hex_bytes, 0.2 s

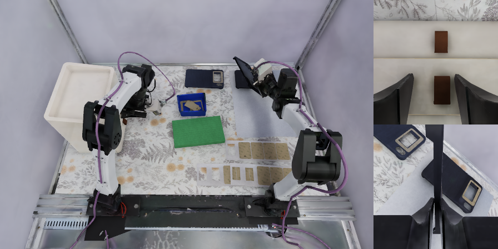R 288 766 655, -38 34 86, 78 -39 50, 9. L -275 836 559, -31 95 1, -1 1 -100, 56. Camera 951, -1 86 51, 100 1 0

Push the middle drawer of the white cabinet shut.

7688317ED7DF755646FFF8008008007FB8087FA5BC
